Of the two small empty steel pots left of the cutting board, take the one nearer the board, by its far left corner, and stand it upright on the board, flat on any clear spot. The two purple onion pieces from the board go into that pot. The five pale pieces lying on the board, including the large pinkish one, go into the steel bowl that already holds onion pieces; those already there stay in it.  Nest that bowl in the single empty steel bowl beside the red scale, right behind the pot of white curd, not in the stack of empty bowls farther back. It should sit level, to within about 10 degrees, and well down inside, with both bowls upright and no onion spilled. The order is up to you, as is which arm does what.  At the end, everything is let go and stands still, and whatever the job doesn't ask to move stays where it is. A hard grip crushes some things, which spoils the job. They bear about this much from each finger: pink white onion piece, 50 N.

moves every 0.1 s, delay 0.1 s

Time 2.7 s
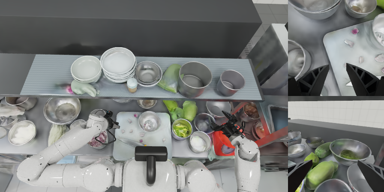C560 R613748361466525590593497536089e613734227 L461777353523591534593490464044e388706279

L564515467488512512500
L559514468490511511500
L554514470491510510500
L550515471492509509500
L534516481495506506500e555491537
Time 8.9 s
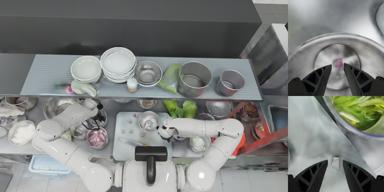C560 R539798336505600506575500434031e611711320 L425805374507599512586500448034e398690308

R500507500500500501470
R500503500500500500470
R501501499500500500484
R501501499500500500489e501504498
R501501499500500500489
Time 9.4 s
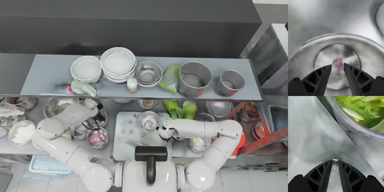C560 R538801336504600505575500434013e611714319 L425805374507599512586500448034e399688309

R500501499500500500489
hold
hold
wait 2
R500496499500499500490 L500491500505501498500
R500491499 L500481501509503496500
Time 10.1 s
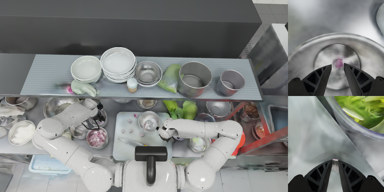C560 R539801336504600505575500434013e611715319 L425805374508599513585500448034e398690306

R496480503502496501490 L501474505520502492500
R493471508504493502490 L503470509529502488500
R488467515506490503490 L508472507530501485500
R484466521507489504490 L515470513531502484500
R479470525508487504490 L521465514525504483500e510580438
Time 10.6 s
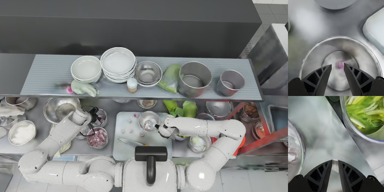C560 R536790340501599511582506443013e611710319 L426793376523586546581509442034e386706278

R476474528508486503490 L520469502514507485500e509531468
R474486528507486501490 L530483496499514494515
R474494527507487499490 L542494494490519499515
R475508524506488495490 L548500499494520501508
R485509513503493496490 L527505502498511503500
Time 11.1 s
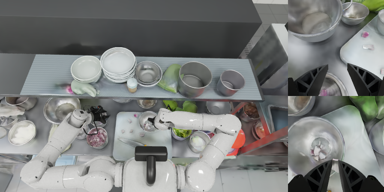C560 R524782353495597522593512465013e604707326 L446782377550573546568500426048e387712275

R484515510502493495490 L532518496497512505500
R483520516500492494490 L552518498498516502500
R481525518497492492490 L564520497496520504500
R487523516497495494490 L558521497496518504500
R491521511497496496490 L554517500498517503500
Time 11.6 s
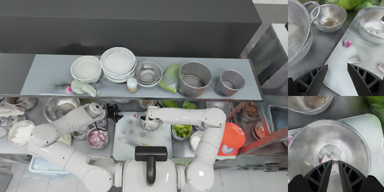C560 R516791361502597522597503478013e591708334 L469787377557577530546500411049e396688304

R497516507498498498490 L538513500499512502500
R499512504 L526508500500507502500
R500506501 L511505500500503501500
R499503499 L504502501
hold
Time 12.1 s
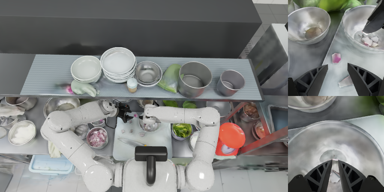C560 R515797364504598520598500480013e586711336 L484792377559579520532500405049e406687318

hold
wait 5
R500500500500499500514
R500500500500499500514
R499489496502500500511
R498479492503501500500
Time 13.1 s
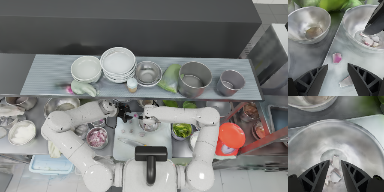C560 R514797364504598520598500481024e586711336 L484792377559579520532500405049e407687318

R490472485506502501500
R483471479507503503500
R474472466504502505533
R470474459501504507533e484486505
R474495462499505503520e477493507
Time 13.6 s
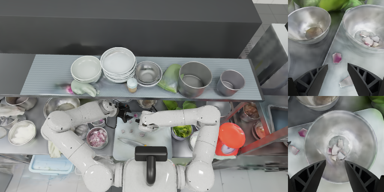C560 R507784352502596527596506473046e583707337 L484792377559579520532500405049e407687318

R481514470498505499500
R491522481496505495500
R496520493496504493500
R499511499498502496500
R500504499
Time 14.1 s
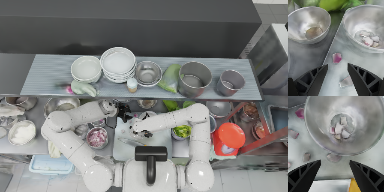C560 R500790342508597523594501465058e572708340 L484792377559579520532500405049e407687318

hold
hold
R500509502500502500500
R501519504500505500500
R501523505500506499500
R501522504500506499500
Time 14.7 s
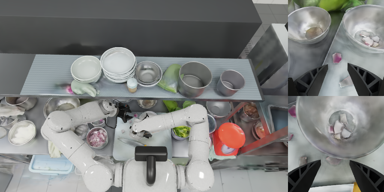C560 R501795343509597522592500460058e571710340 L484792377559579520532500405049e407687318

R501518504500504500500
R501515503
R501508502500501500460
R501503501500500500460
R500500501500500500460
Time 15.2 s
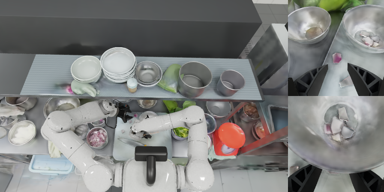C560 R501802344511597522590500456044e569715340 L484792377559579520532500405049e407687318

R500500500500500500466
R500500500500500500466
R500500500500500500466
R498489495500499500490 L506507502500498500488
R497478489501498501490 L511514504500496500488
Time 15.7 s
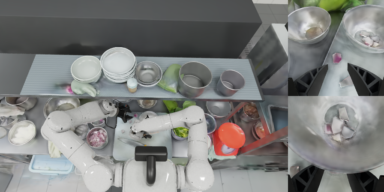C560 R501802344511597522590500456036e570714340 L484792378558579521533501405046e407688318

R494469482503496504490 L515519502499495500493
R496468476504494506490 L515520502499494500500
R506465496503490505490 L512517501499496500500
R516462519501486504490 L509513501
R523476537500484501490 L504507501500499500462
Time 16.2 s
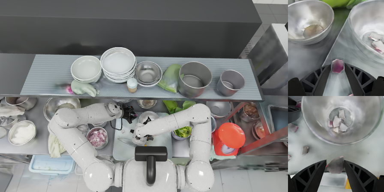C560 R502787339502597525595506468036e575707339 L490800380557579525540500408037e411692324

R526492543499482497490 L501503500500500500462e508495505
R525516542497485495490 L500501499499500500477e508492504
R522532540496488495490 L499501500500500501479
R515533525497493496490 L499500500500500501479
R508525513 L499500499500500500479
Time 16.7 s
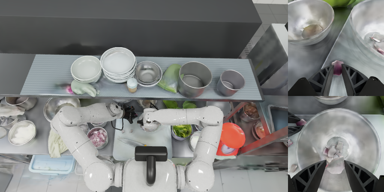C560 R512791357500598522600501497036e588706335 L491801380557579525540500408022e414691326

R502513504
R500504500 Le503496502
Le504496502
hold
hold
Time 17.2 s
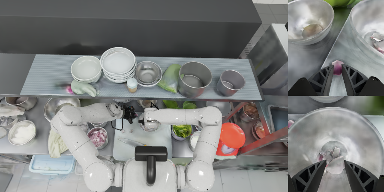C560 R514796360501598521600499497036e587708335 L491801380557579525540500408022e414690326

hold
R499499500500499500514 L494491498499499501490
R500499500500499500514 L489482497
R499492499500499501512 L471472498501496501490
R498485497 L453468497503493501490
R490472495500496501500 L442470497504491501490
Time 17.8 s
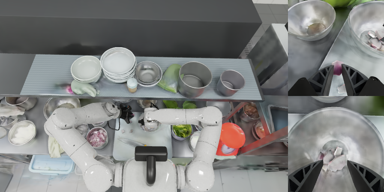C560 R513794359500598521600500499048e587707336 L483794378554580526543501410022e409686318

R481464493501494501500 L440473497504491500490
R465469491502491501500 L439476498503492500490e464510440
R454478488502489500500 L438477499502492501490e468518439
R449492486501488500494 L438482502502491501490
R447502486501489500494 L438487504501491501490
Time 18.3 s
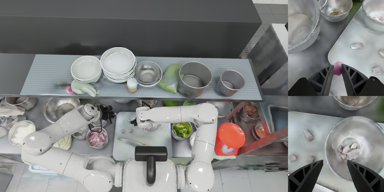C560 R499781354497597522599500512047e577702338 L452785374547581535554505416022e392687293

R449513485501490500500 L444506505497492505490
R449517485501489500500 L451523507494493508490
R458518487500491500500 L469541502488496511490e510496536
R465517490500493500500 L484551498483498513490e520494555
R477512494500495499500 L498543497487500509490
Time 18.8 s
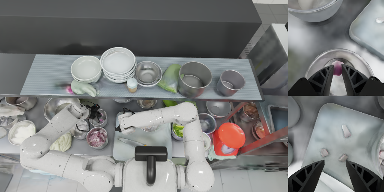C560 R475787348492597523596501529043e556705341 L429793376532590530563503422022e391689291

R485509495500496499500 L502531498493501504490
R493505498 L501515499
R498503499 L500505501
hold
L499499502
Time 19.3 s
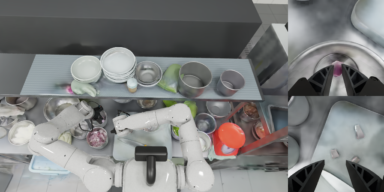C560 R469790347492597523594500533043e550707340 L429804375527594521562499422022e396689304

L499499502
L499500502
hold
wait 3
R499510503500496500491 L500500500500500500514
R498520505500492500491 L500500500500500500514
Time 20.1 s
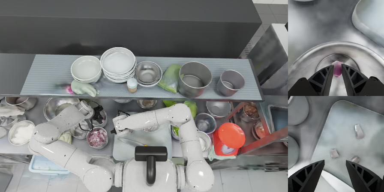C560 R469791347492597523594500534041e550708340 L429803376527594521563500422022e396689304

R499523506500491500494 L500500500500500500512
R499521505500490500500
R499517504500493500500
R500515503500497500500
R499508502500499500467
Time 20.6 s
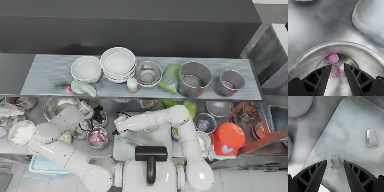C560 R468800349488597521588500548034e549711340 L429803376527594521563500422035e396689304

R500503500500500499467
R500500500500500500481
R500500500499500500484e502504500
R501500500499500500484
R501500500500501500484
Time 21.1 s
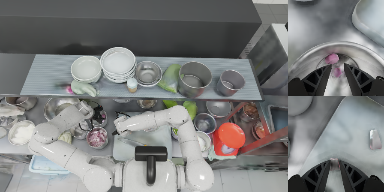C560 R467802349488597521587500549018e549713340 L429803376527594521563500422035e396689304

hold
hold
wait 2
R503488500 L498492499501499500500
R507476500 L496485498502498500500
R523462507502500502490 L495472498508494498500
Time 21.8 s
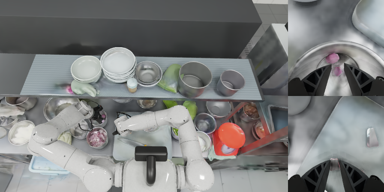C560 R469801349489597521588500548018e550713340 L429803376527594521563500422035e396689303

R540457512504500502490 L494462498514491497500
R554461518505501502490 L501464494511489498500
R558468518505500502490 L510468493507488499500
R562486519507501502490 L519470491501486504491e495519479
R562501519508502502490 L523470487495483507491
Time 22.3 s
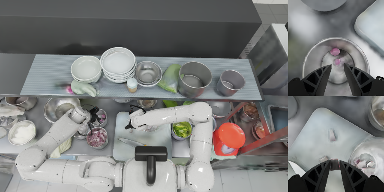C560 R492783356486595528588499548018e575701339 L426789370518592536577510437033e387696280

R553521519499501500490 L532481487495486506494
R542531523492500498490 L531497488494487504500e518436542
R524529520493501498490 L520509483491491508500e522433546
R510523513496501499490 L516511483493494507500e522455537
R501512505 L507507490496499504500
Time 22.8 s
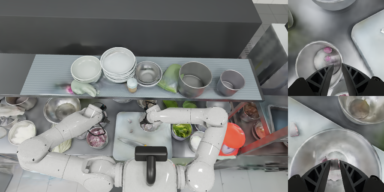C560 R512793366487596525588500548018e592704333 L437783366501595532589513457026e391686288

R500505502 L501503496
hold
hold
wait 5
R500500500500500500514
R500499500500500500514
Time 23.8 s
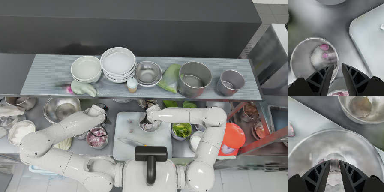C560 R512795367487596524588500548018e592705333 L438784364499596529589514456026e394682292

R500491496502500500511
R500483492503500500500
R496479484508499500500
R491479480513499500500
R480477477504496498500
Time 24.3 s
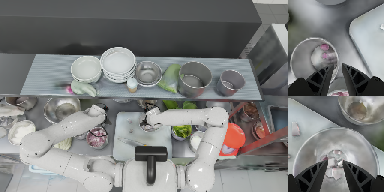C560 R512790364488595530588496547030e593703333 L438784364499596529589514456026e394682292

R471474481495494497500
R455480487492493496517
R447492484488492494517
R449508485487492495510
R457519489488494496500
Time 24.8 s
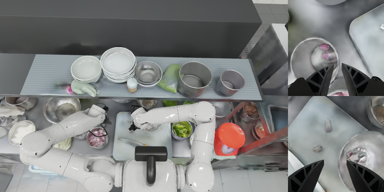C560 R496782353492598520582495557046e576698338 L438784364499596529589514456026e394682292

R472520491490497497500
R483515495493498498500
R493508498497499499500
R497503499
hold
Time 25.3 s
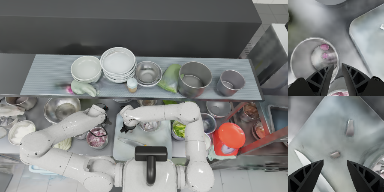C560 R483790349496600506578500563047e560704341 L438784364499596529589514456026e394682292

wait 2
R500508500500502500491
R500517501500504500491
R500524501499505500495
R499526502499507500500
R500521501500505500500
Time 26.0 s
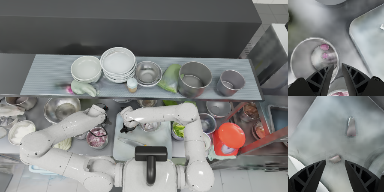C560 R482795350496600506581500559039e559707341 L438784364499596529589514456026e394682292

R500514500e500517499
R500506500500500500462e502514499
R499501500499500500462
R500499502500501500476
hold
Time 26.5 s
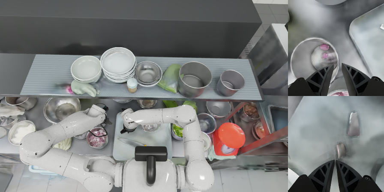C560 R482802350497600506583500556002e558713341 L438784364499596529589514456026e394682292

hold
hold
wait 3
R500490500501499501536
R499481501502499502536
R499472509506496505526
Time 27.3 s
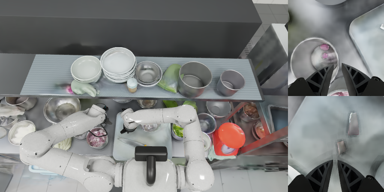C560 R482800349496600506583500556020e560712341 L438784364499596529589514456026e394682292

R500470516510494507507
R501479517509495507500
R501490515507496506500
R502497508504498502500
R502498502
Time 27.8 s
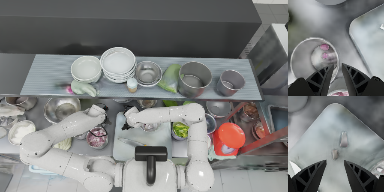C560 R482790356485597518578501562036e567708340 L438784364499596529589514456026e394682292

hold
hold
hold
R497509503500495500496
R495520505500491500500
R497525504500490500500
